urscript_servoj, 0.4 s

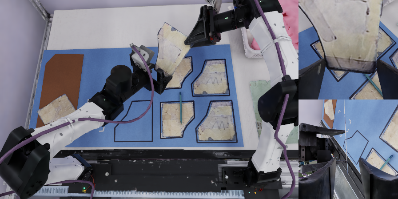R joints 11 123 123 -63 -56 13, 424 -80 237, 9 88 -48, 27 -48 -83, 36. L joints -37 84 44 25 6 -11, 346 21 176, 71 -66 -25, -62 -75 22, 80. Camera 4 6 849, 33 7 -94, 3 -100 -7
servoj([0.1904, 2.1417, 2.1444, -1.0909, -0.9842, 0.2182]) # right
rq_move(152) # right
servoj([-0.6441, 1.4581, 0.7712, 0.4416, 0.1112, -0.1888]) # left
rq_move(25) # left

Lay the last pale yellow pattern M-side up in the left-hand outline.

rq_move(151) # right
servoj([-0.6441, 1.4572, 0.7686, 0.4497, 0.1140, -0.1886]) # left
rq_move(45) # left
